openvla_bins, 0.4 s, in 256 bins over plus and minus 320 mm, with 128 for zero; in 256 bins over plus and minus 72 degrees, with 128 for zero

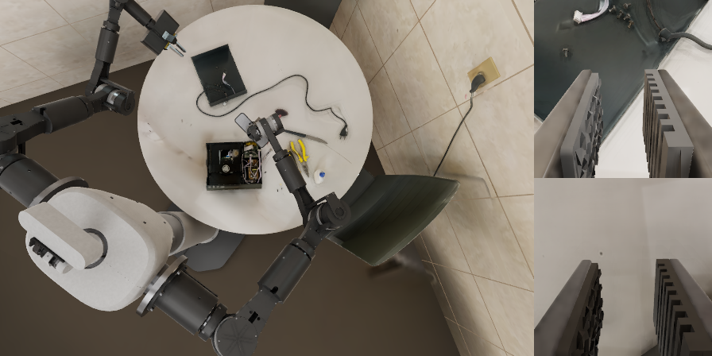R -69 -203 1292, -10 -21 97, 69 69 22, 19. L -345 -507 1269, 61 45 66, -52 85 -9, 15. Camera 1338, 0 -12 -99

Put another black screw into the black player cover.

145 168 128 107 131 152 59 128 128 128 128 128 128 47
